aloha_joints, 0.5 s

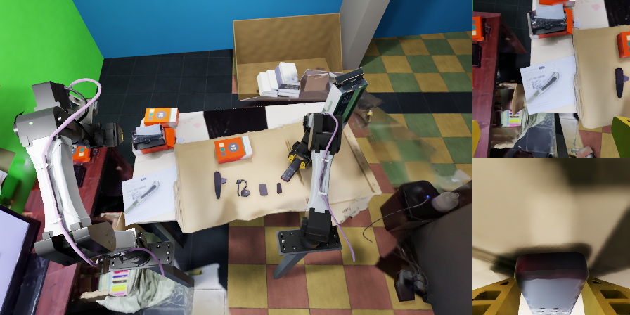R joints -15 163 114 -61 -10 27, 390 -351 24, -28 26 -92, -68 -73 1, 40. L joints 13 76 98 -84 5 11, 269 330 511, 48 3 -88, 2 -100 -2, 93. Camera -195 -36 1136, 50 -3 -86, -9 -100 -2
[0.235, 1.326, 1.719, -1.467, 0.086, 0.196, 1.00, -0.257, 2.844, 1.983, -1.061, -0.179, 0.468, 0.43]

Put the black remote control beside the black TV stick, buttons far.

[0.235, 1.326, 1.719, -1.467, 0.086, 0.196, 1.00, -0.257, 2.727, 1.955, -1.140, -0.178, 0.468, 0.38]
